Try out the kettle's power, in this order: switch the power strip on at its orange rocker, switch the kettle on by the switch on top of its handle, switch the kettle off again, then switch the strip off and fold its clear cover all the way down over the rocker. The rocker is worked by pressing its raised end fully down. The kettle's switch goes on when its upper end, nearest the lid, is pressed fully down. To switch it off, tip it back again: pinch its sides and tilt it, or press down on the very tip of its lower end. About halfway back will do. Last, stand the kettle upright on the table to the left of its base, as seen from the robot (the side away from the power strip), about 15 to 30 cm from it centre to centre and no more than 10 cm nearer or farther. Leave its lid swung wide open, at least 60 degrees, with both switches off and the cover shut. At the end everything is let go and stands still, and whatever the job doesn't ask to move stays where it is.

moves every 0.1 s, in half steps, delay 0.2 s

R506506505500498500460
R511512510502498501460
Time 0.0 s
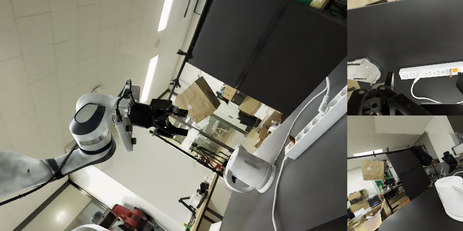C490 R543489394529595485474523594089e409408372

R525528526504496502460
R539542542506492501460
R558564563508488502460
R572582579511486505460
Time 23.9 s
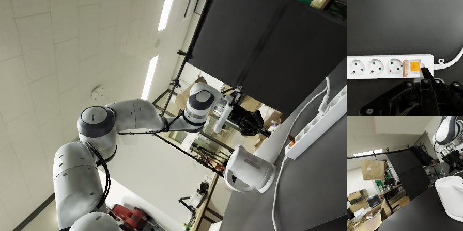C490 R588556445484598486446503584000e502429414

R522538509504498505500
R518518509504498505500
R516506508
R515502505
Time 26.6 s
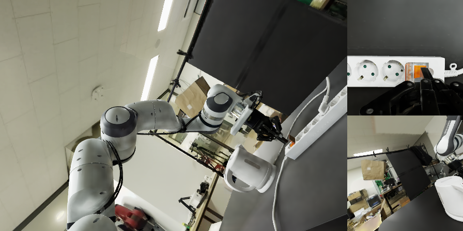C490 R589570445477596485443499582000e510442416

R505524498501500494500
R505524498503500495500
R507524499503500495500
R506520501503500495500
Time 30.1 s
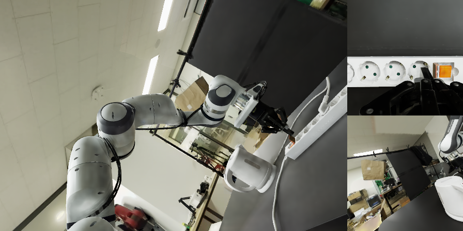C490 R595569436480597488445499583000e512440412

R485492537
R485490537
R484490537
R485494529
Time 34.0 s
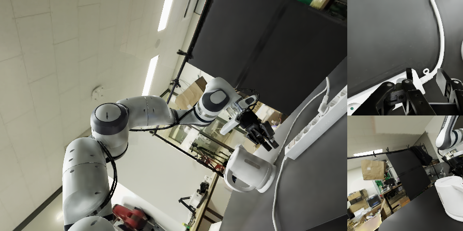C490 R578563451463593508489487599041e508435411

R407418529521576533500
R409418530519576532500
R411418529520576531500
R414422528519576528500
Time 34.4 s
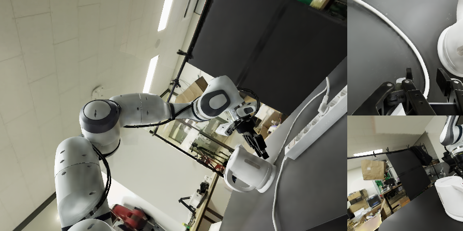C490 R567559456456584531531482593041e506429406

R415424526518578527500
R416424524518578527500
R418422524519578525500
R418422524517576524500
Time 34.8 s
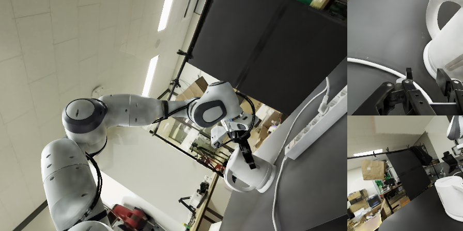C490 R556554461460574554567483573041e500421402

R421424523517576524500
R422428530517576524500
R424434535517576524500
R438454547513560518500
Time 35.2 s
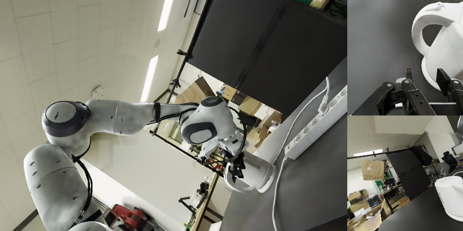C490 R546550466475565572591491540041e491414399

R453472557510544512500
R474486561506526505500
R491494563506514501500
R506492550506508496500
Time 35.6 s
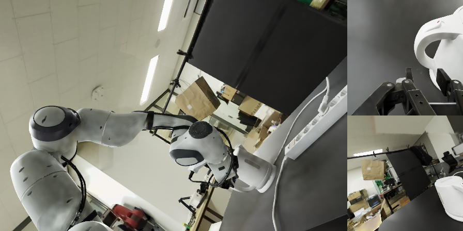C490 R535548473491559580599501511041e484409399

R516492539507504495500
R523488530506502492500
R526482524506502492500
R527478523506502492500
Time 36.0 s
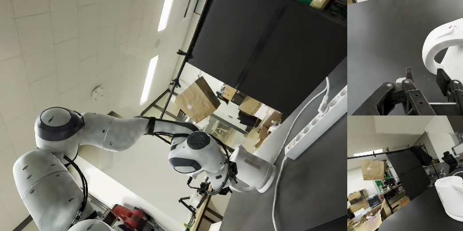C490 R532551478492560580600504507041e484410401

R525476522507502490500
R523474521507502490500
R523474521507500490500
R519476516505500494500
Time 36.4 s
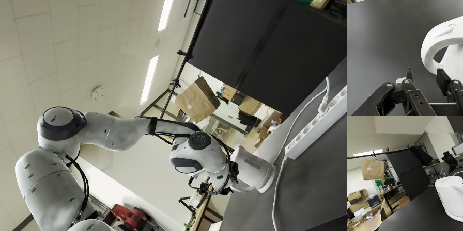C490 R533551478493559580600504506041e485411402

R512482511505500496500
R504488505
R500492500
R496494498
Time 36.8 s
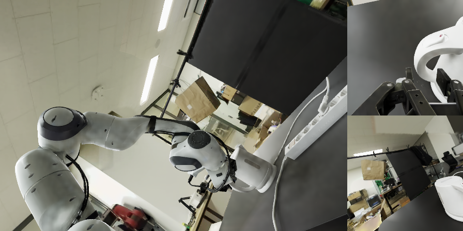C490 R535549481495558581600501506041e485411402

R497494496
R497494496
R497494496
R496496495
R495498497
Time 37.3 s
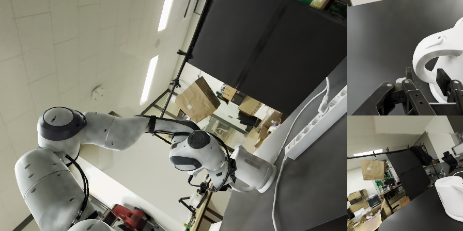C490 R536549481495558582600500506041e485410402

R495498497
R495498497
R496498498
hold
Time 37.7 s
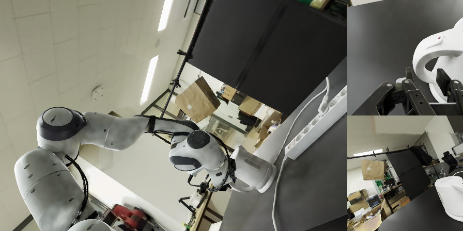C490 R536548481495558582600500506041e484410402

hold
hold
hold
hold
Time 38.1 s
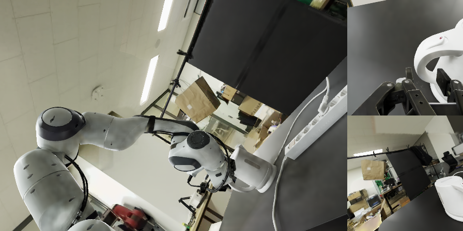C490 R535548481495557582600500506041e484410402

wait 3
R500506504500498500500
R499512511500496500500
R499522520500492500500
R499532529498490499500
R501540538498490499500
R502544544498492499500
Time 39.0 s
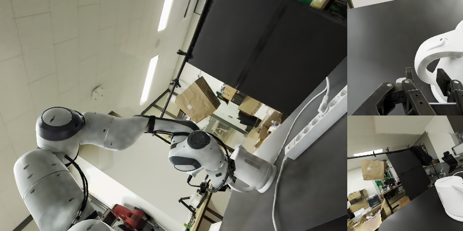C490 R535548482494557582600500507041e484410402

R503548547498492499500
R505550547496494498500
R509548545
R510546543
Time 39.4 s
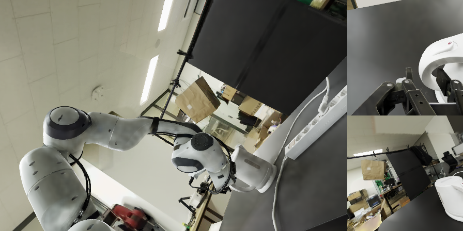C490 R533551486491556582600501510041e487413404

R510544537
R510542530495500497500
R509536522493500496500
R509532518493500496500
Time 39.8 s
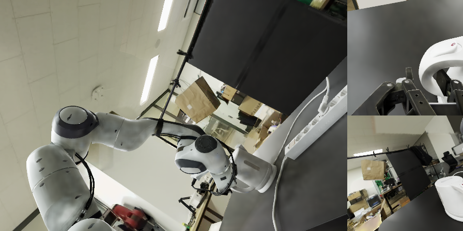C490 R533553490490555583599501511041e490415406

R511530514493500496500
R510528512493500496500
R510528512493500496500
R508524511495500497500
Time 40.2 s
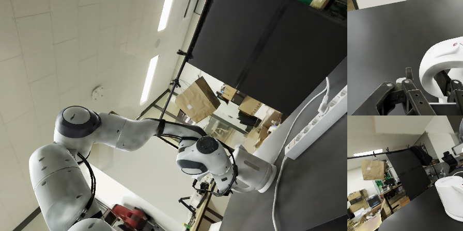C490 R533554491490555583599502511041e491416407

R507518508
R505510503
R504504500
R504498497
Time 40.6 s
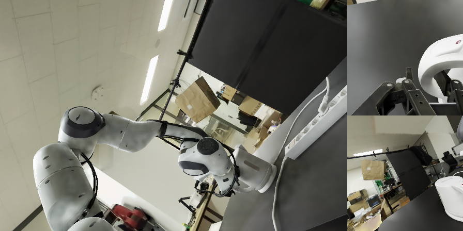C490 R534558493491557581599501511041e492418409

R502494496
R502494496
R502494496
R502494496
R502494496
R502494496
R501494498
R498494499
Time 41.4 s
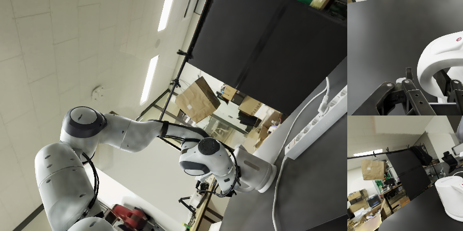C490 R534558493491558581599501511041e493418409

R498494499
R498494499
R498496499
R496496498
R496498500
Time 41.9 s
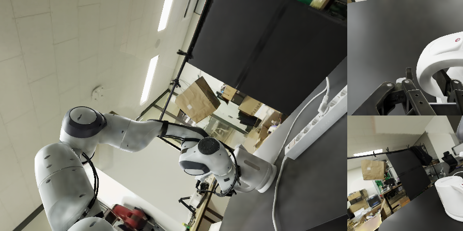C490 R535558493491558581599500510041e493418409

R494498499
R494500499
R494500499500500500460
R494500499500500500460
R494500499500500500463
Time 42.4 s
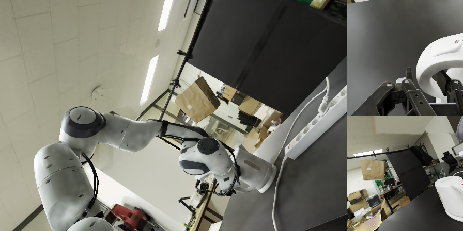C490 R535558493491557581599500510039e493418409

R496500500500498500472
R497500501500498500477
R497500501500498500477
R497500501500498500477
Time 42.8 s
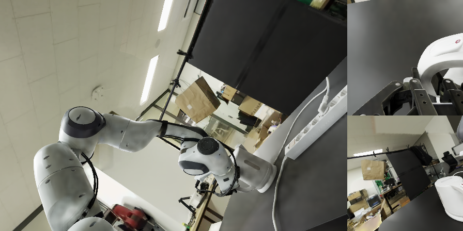C490 R535558492491557581599500510024e492418409

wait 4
R497492501
R497484501
R497470501
R499456502
R500438504
R503424508
R491426527503494499490
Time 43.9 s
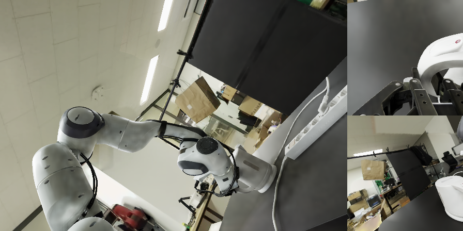C490 R533557492490558581599501512024e491417408

R478436543503486499490
R455454571502472501490
R437470593502464501490
R429480612502458501490
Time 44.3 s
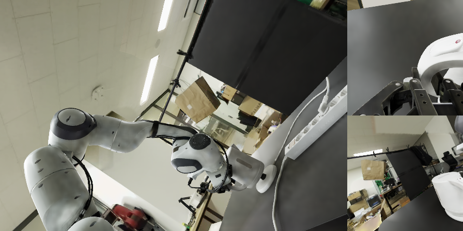C490 R530550494486558580599500517024e487414407

R431484626504456502490
R442492623504458502490
R454500616505462503490
R472512598505470503490
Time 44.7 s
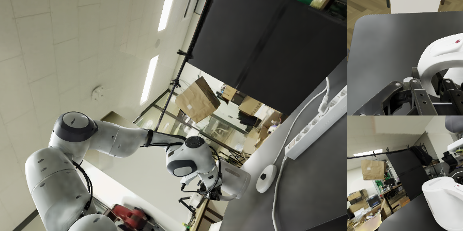C490 R516548507469559574592500539024e485414411

R487522583504478505490
R502536562504488505490
R514546548504494505490
R520544535504498505490
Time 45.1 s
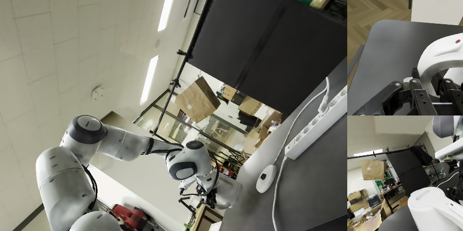C490 R507550518456560567584500555024e488419417

R525538531505500503490
R526528529506500501490
R528520528507502499490
R529516526508502497490
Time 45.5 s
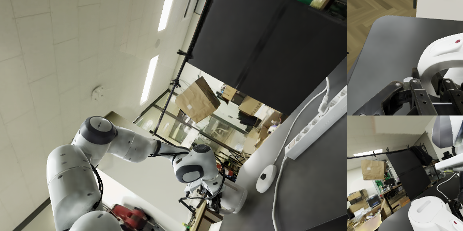C490 R506557519453559566583503556024e492424421

R529516526506502496490
R530514524506502496490
R530516524506504496490
R530512524505504498490
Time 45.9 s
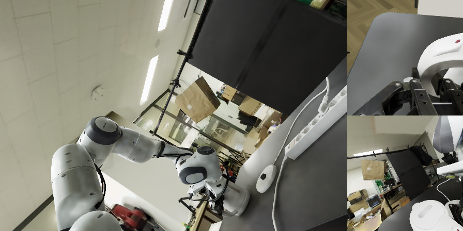C490 R505561520453559566582503557024e493427422

R528510523505504498490
R529508522505506498490
R529506522504506500490
R528506521504506500490
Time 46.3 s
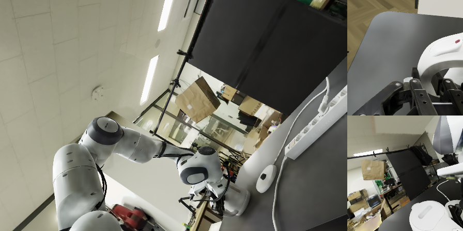C490 R506561520452558566582502558024e494428423

R528506521504506500490
R526506520504506500490
R520504513
R512504506
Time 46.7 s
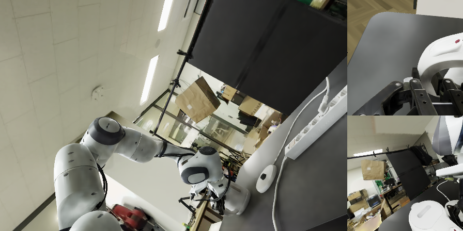C490 R507562522453558567582501557024e495429423

R506504501
hold
R497502496
R497502496
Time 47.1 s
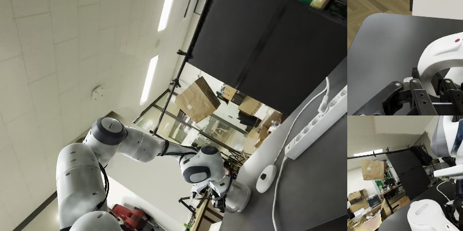C490 R510562523454557568583500555024e496430424

R497502496
R497502496
R497502496
R497502496
R497502496
R497502496
R497502496498500499517
R499500497498500499517
R498500499498500499517
R497498501498498499509
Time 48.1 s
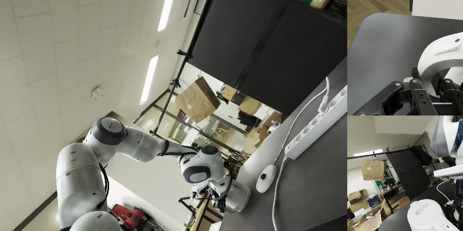C490 R510562523454557568583500555027e496430424

R498492495
R500486487
R509472469499498502506
R517460453499498502506
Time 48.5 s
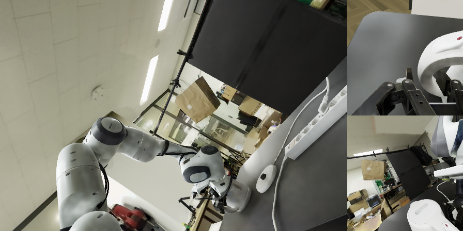C490 R510562523455557568583499555040e496430423

R524444440499498502505
R523430433
R517408441498496504509
R511392452497494505509
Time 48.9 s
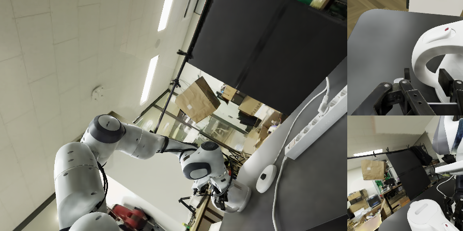C490 R515560519457558569584498554047e496428420

R508370466496496507507
R507356477496496507500
R517370497495496506500
R529392515495496506500
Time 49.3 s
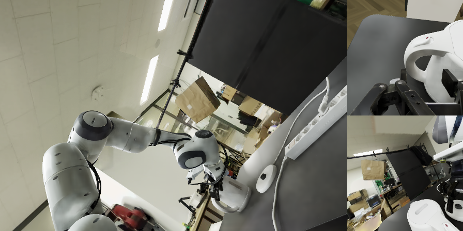C490 R521547515457557570584496555056e493421415

R546436541494496508500
R564472568495498509500
R571500581495498511500
R570520587495496511500
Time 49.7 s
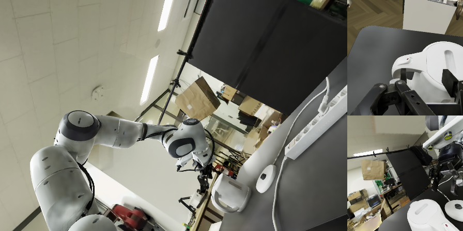C490 R528532518458558570584495555056e489417412

R559528582495494511500
R550528573495494509500
R536520557495496509500
R524512541495496509500
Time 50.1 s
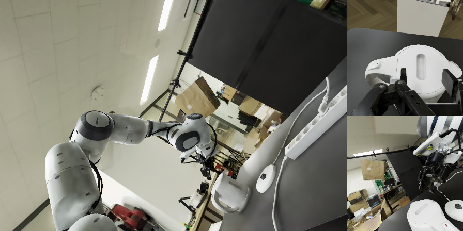C490 R539533528458558570584496554056e495424416

R511504526494494508500
R501498516495494506500
R495496509493494505500
R490496506493496505500
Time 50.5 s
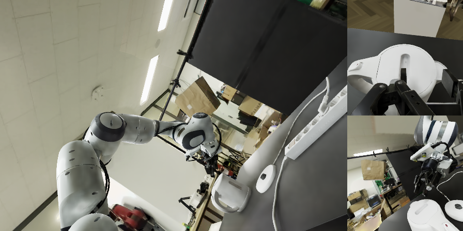C490 R543535534457557571584496554056e499431420

R489496503492496507500
R487498503492496507500
R492498503495496506500
R495500502
